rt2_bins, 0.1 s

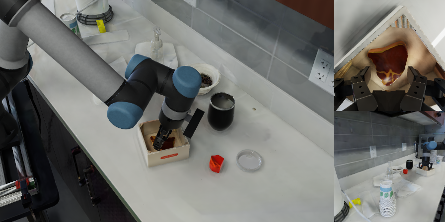R 478 -258 32, -15 23 -96, -76 -65 -4, 61. Camera 157 -977 925, 30 65 -70, 91 -42 0

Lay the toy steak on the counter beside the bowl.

0 128 128 128 128 128 128 71
